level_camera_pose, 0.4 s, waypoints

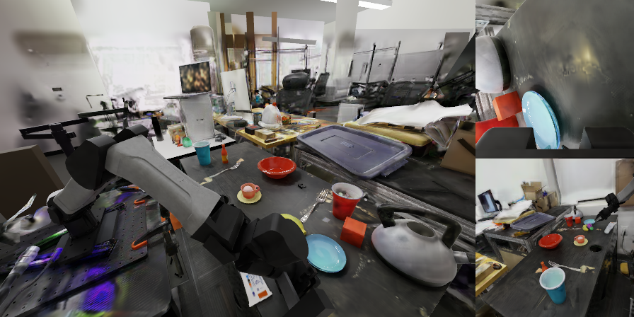R 118 391 264, 73 65 18, -64 76 -15, 13. Camera 419, -4 42 90, 100 9 0
R529598316573565518436576485013

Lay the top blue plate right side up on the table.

R532598317575565513437576484013
